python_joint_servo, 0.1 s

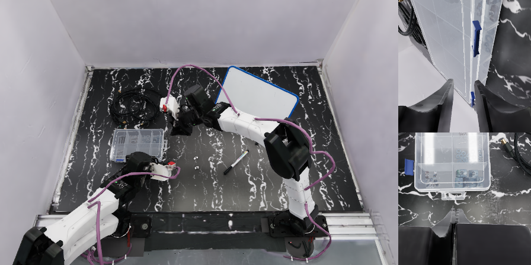R joints 45 118 90 -14 -35 -25, 321 135 115, 3 84 -55, 100 -4 -2, 0. L joints -31 44 14 -16 -23 70, 232 272 65, 76 0 -65, -65 2 -76, 26. Camera -182 29 957, 51 0 -86, 0 -100 -1
right.servo_j([0.779, 2.059, 1.577, -0.245, -0.617, -0.439])
right.gripper.move(0.000)
left.servo_j([-0.547, 0.760, 0.253, -0.287, -0.410, 1.217])
left.gripper.move(0.026)

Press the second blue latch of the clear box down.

right.servo_j([0.780, 2.060, 1.576, -0.247, -0.620, -0.441])
left.servo_j([-0.550, 0.757, 0.252, -0.286, -0.419, 1.203])
left.gripper.move(0.027)
